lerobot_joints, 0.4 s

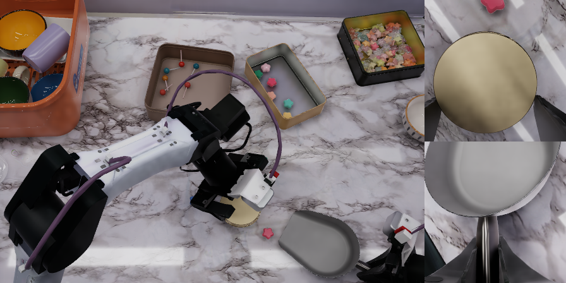R joints -48 85 30 -68 -50 -115, 135 -291 35, 31 78 -54, 83 -50 -25, 15. L joints -43 120 90 -51 42 76, 255 -43 51, -37 -56 -74, -84 54 2, 82. Camera -5 -1 849, 44 1 -90, 4 -100 1
{"right_j1.pos": -47.9, "right_j2.pos": 85.5, "right_j3.pos": 29.6, "right_j4.pos": -68.4, "right_j5.pos": -49.7, "right_j6.pos": -115.1, "right_grip.pos": 17, "left_j1.pos": -43.2, "left_j2.pos": 120.4, "left_j3.pos": 90.4, "left_j4.pos": -50.7, "left_j5.pos": 42.2, "left_j6.pos": 75.5, "left_grip.pos": 97}

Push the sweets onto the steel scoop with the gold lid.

{"right_j1.pos": -45.6, "right_j2.pos": 83.4, "right_j3.pos": 27.6, "right_j4.pos": -69.3, "right_j5.pos": -48.4, "right_j6.pos": -108.9, "right_grip.pos": 0, "left_j1.pos": -44.9, "left_j2.pos": 122.3, "left_j3.pos": 88.2, "left_j4.pos": -46.0, "left_j5.pos": 41.3, "left_j6.pos": 74.7, "left_grip.pos": 49}
